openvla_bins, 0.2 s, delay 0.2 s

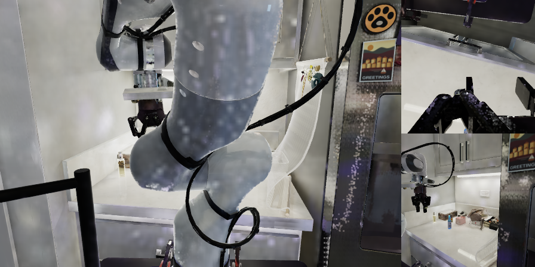R -145 39 727, 5 99 16, -99 7 -9, 56. Camera 414, 0 -98 -21

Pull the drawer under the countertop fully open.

119 170 137 141 140 127 164
